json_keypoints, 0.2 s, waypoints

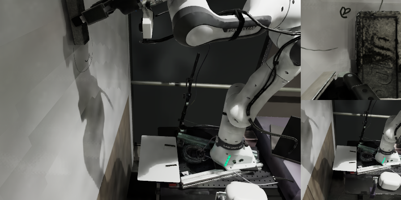R 567 180 770, 92 -2 -39, 1 100 -2, 50. Camera 362 741 893, 3 -83 -56, -100 -3 0
{"arm": {"points": [456.0, 182.4, 815.8, 566.2, 145.0, 770.1, 567.1, 215.3, 768.9]}}

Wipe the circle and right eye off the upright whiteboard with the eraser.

{"arm": {"points": [445.7, 194.1, 738.4, 555.7, 164.4, 693.3, 557.9, 213.7, 693.1]}}
